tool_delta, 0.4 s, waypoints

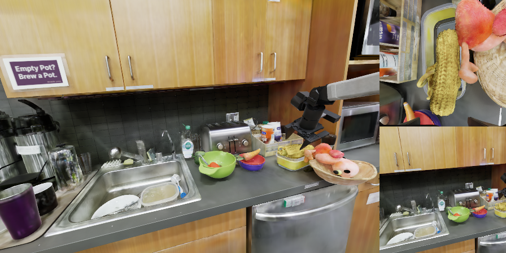R 479 248 616, 20 85 49, 28 43 -86, 73. Camera 409, -2 21 98, 100 8 0

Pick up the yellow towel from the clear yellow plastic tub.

R499504544498500500500
